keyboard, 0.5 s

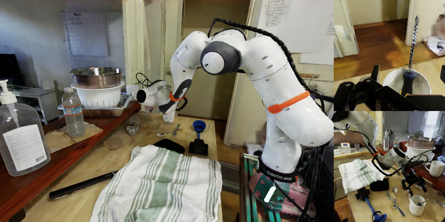R 30 374 1063, 44 38 81, 87 2 -48, 88. Camera 519, 1 38 93, 100 -4 0

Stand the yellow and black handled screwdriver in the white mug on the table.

> a12 r102 s43 x1
